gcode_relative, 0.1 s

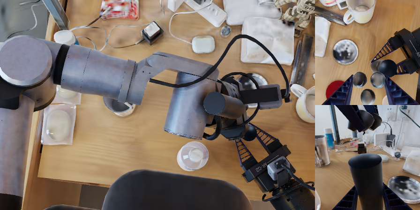R 283 -183 77, 75 66 -6, 66 -75 0, 39. L 307 -165 169, 11 -50 -86, -97 -24 2, 51. Camera 144 0 1119, 16 2 -99, 13 -99 0

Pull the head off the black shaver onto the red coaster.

T1 G91 G1 X0.0 Y0.0 Z0.0 A0.0 B0.0 C0.0 S0.0
T2 G91 G1 X8.3 Y8.9 Z-6.1 A-0.3 B0.6 C-0.8 S10.1
